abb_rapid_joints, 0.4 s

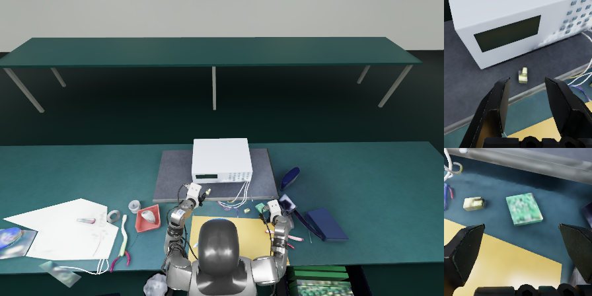R joints -21 -23 -21 5 -7 45 46, 321 -259 71, 69 22 -69, 27 -96 -4, 80. L joints -47 26 1 -21 -37 83 7, 376 87 205, 78 -37 -51, -43 -90 1, 37. Camera -127 14 1111, 66 -4 -75, -4 -100 1
T_ROB_R: MoveAbsJ [-21.0,-22.5,-21.3,5.0,-7.2,45.0,46.2], vmax, fine, tool0;
T_ROB_R: g_MoveTo 79.5;
T_ROB_L: MoveAbsJ [-47.4,25.8,1.4,-21.5,-37.3,83.3,6.5], vmax, fine, tool0;
T_ROB_L: g_MoveTo 37.3;

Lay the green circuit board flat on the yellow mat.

T_ROB_R: MoveAbsJ [-27.8,-21.7,-19.1,16.3,-9.0,40.9,42.4], vmax, fine, tool0;
T_ROB_R: g_MoveTo 75.8;
T_ROB_L: g_MoveTo 38.2;
